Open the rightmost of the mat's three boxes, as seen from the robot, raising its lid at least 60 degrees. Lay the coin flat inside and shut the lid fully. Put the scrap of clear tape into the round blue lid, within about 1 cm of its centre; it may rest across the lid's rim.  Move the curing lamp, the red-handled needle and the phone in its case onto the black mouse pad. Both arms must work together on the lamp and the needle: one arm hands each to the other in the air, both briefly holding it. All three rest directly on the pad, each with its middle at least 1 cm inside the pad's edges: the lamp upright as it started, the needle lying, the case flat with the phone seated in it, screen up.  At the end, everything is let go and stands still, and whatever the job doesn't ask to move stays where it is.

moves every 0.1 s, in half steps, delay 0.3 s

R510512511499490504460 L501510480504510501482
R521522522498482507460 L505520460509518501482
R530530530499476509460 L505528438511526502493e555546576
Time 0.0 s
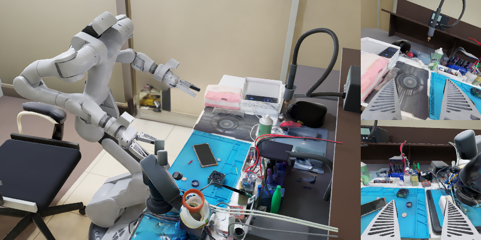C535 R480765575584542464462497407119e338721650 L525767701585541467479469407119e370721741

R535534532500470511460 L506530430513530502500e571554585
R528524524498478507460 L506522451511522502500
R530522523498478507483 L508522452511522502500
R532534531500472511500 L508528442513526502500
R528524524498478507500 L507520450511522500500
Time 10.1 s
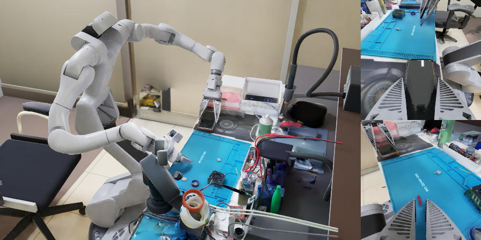C535 R511802609553573543564499423024e385749575 L543805695482577439404499528081e484704778

L496508501
L496510501
L497508499e511496494
L497504499e511490496
L506496498
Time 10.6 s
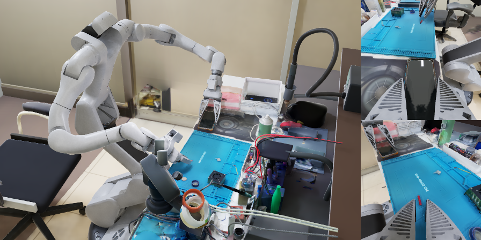C535 R511802609553573543564499423024e385749575 L543807696481577439404499528081e484705777

L504496499
L504498499
L503498497
L503498497
L504498499
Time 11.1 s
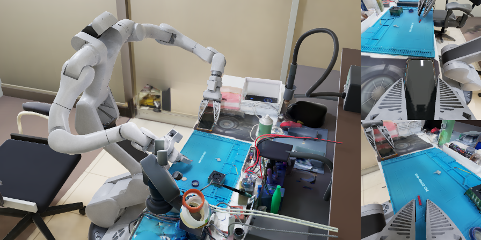C535 R511802609553573543564499423024e385749575 L542808696480577440404498529081e485704777

L504498499
L502498499
R501502504 L502498499
R505504507 L503496497
R506506506 L503496497
R510506503
R510506503
R508504504
R505508502
R504514501
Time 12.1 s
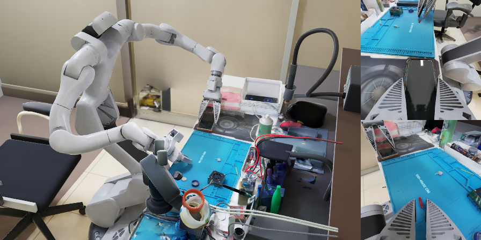C535 R513803611553573543564499423024e386750575 L542808696480577439404498529081e485704777

R504512499
R504506499
R502504499
R502504499
R502506499
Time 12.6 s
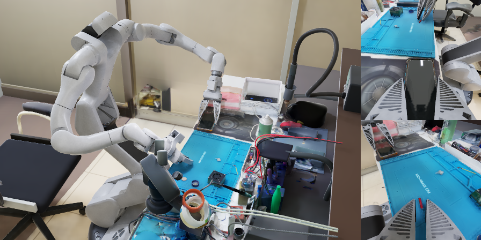C535 R513805612553573543564499423024e387750576 L542807695481577439404499529081e485704777

R502506499
R502506499
R501506497
R500500500
hold
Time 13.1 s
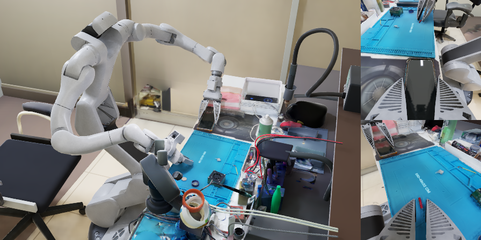C535 R514806612553573543564499423024e387750576 L542807695481577439404499529081e485704777

hold
hold
R499502498500500500482
R499502498500500500482
R499502498500500500495
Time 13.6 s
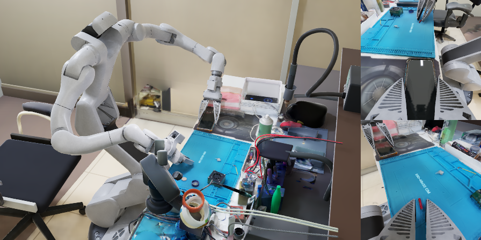C535 R514806612553573543564499423024e387750576 L542807695481577439404499529081e485704777

hold
hold
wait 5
R500482500 L500500500500502500522
R503462501 L500500500500502500522
R518456525500488500500 L496502501500502500515
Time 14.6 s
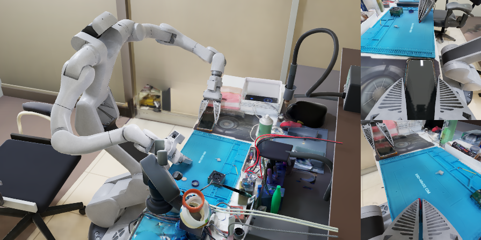C535 R514806612553573543564499423005e388750576 L542807695481577439404499529081e485704777

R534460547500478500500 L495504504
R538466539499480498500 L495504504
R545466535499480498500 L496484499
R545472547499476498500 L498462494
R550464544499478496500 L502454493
